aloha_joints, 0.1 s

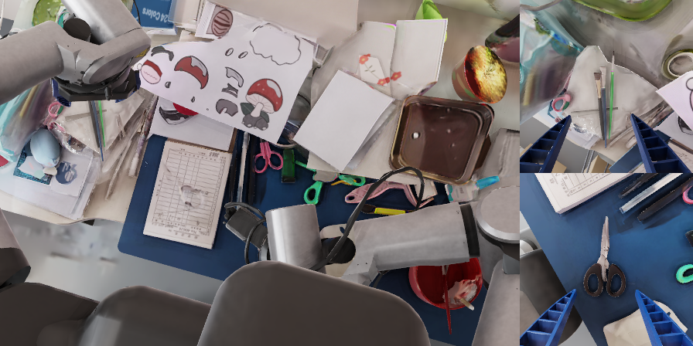R joints -70 -26 96 -114 130 -73 135, 179 -3 42, 4 8 -100, 93 -38 1, 78. L joints -64 62 -80 -78 -102 -79 -151, 350 378 79, -18 26 -95, 43 -85 -32, 76. Camera 118 18 1152, 17 5 -98, 26 -96 0
[-1.118, 1.089, -1.393, -1.363, -1.774, -1.385, -2.637, 0.74, -1.230, -0.448, 1.675, -1.996, 2.267, -1.280, 2.356, 0.76]

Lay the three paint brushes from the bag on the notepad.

[-1.118, 1.090, -1.393, -1.363, -1.772, -1.386, -2.637, 0.74, -1.227, -0.445, 1.679, -1.996, 2.267, -1.280, 2.358, 0.77]
